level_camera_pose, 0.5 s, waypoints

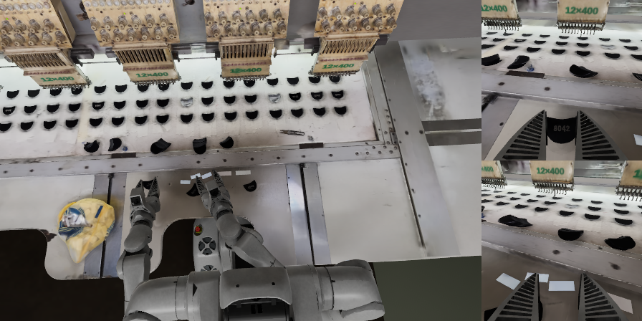R -140 1197 386, -34 53 77, 92 1 40, 62. L -367 1181 355, -15 57 81, 98 -1 19, 46. Camera 1214, 0 94 35, 100 0 0
R465799346466553577592501540062 L408795339485557581598499519046

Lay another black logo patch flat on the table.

R465799346466554577592500540063 L407799336486558580598498519045
